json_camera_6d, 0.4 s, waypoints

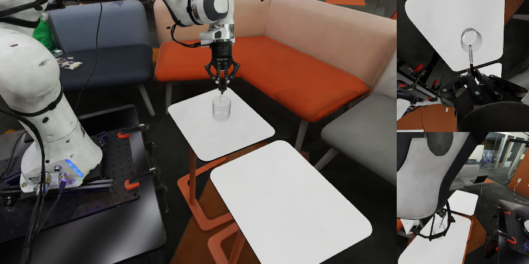R 93 -175 893, 5 92 38, 100 -5 -2, 18. Camera 703, -5 -71 -70
{"arm": {"position": [0.093, -0.175, 0.893], "rotation": [-0.002, -0.384, 0.923, 0.999, -0.051, -0.019], "gripper": 0.018}}

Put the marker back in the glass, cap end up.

{"arm": {"position": [0.100, -0.147, 0.940], "rotation": [0.003, -0.396, 0.918, 0.998, -0.053, -0.026], "gripper": 0.000}}
